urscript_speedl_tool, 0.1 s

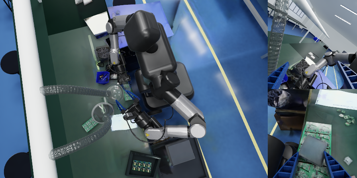R -61 1354 335, 32 57 -75, -92 0 -39, 51. L -72 918 173, -66 -12 74, 61 -65 45, 101. Camera 1385, 0 97 23, 100 0 0

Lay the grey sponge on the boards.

speedl(in_tool([0.000, 0.000, 0.000, 0.00, 0.00, 0.00]), a=5) # right
rq_move(131) # right
speedl(in_tool([0.000, 0.000, 0.000, 0.00, 0.00, 0.00]), a=5) # left
rq_move(0) # left
